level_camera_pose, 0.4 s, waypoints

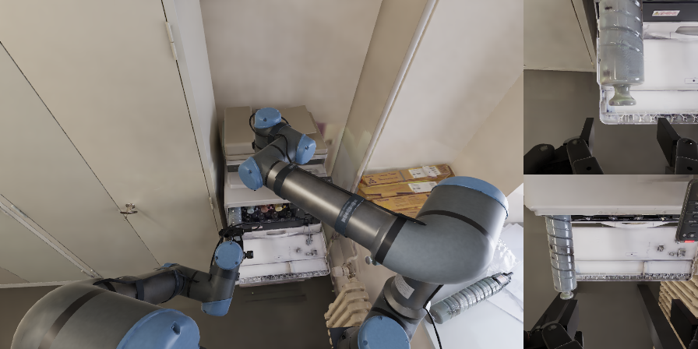R 15 693 598, 0 100 0, 99 0 10, 80. L -105 921 435, -4 91 42, 100 0 10, 58. Camera 983, 0 72 69, 100 0 0
R504673400500600500599500510080 L474730359496591542600500510058

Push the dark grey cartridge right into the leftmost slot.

L473746366495587549599500510058
